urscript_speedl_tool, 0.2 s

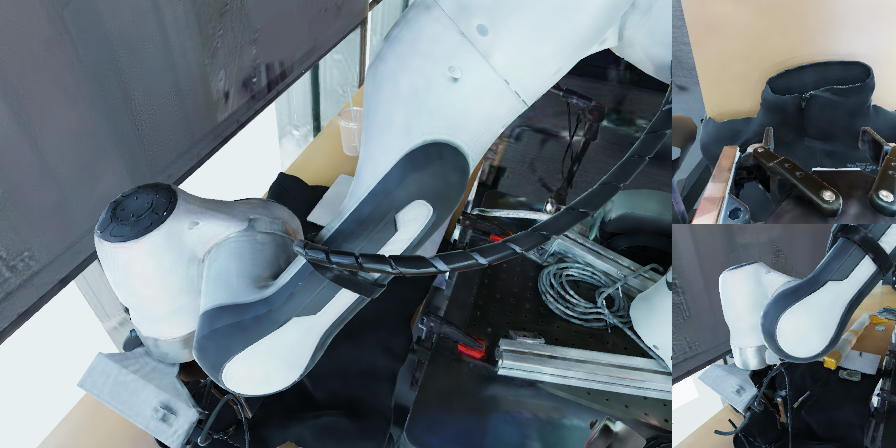R -161 596 278, 0 100 1, -89 0 46, 89. Camera 741, 0 70 72, 100 0 0

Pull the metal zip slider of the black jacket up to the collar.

halt
